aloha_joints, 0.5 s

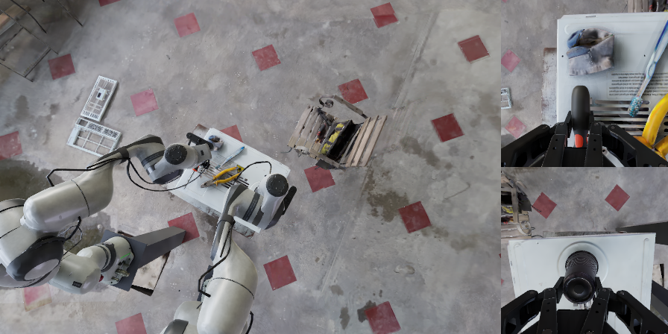R joints 8 -1 -14 -132 3 129 93, 497 -324 393, -4 5 -100, -98 21 5, 52. L joints -3 18 -26 -118 19 139 -33, 547 5 341, 13 2 -99, -16 -99 -4, 28. Camera 427 -285 1432, 15 5 -99, 31 -95 0
[-0.055, 0.323, -0.445, -2.055, 0.336, 2.418, -0.570, 0.32, 0.137, -0.026, -0.242, -2.306, 0.055, 2.252, 1.623, 0.59]

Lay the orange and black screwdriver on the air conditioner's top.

[-0.060, 0.323, -0.440, -2.055, 0.336, 2.421, -0.572, 0.00, 0.135, -0.033, -0.242, -2.312, 0.053, 2.251, 1.623, 0.59]
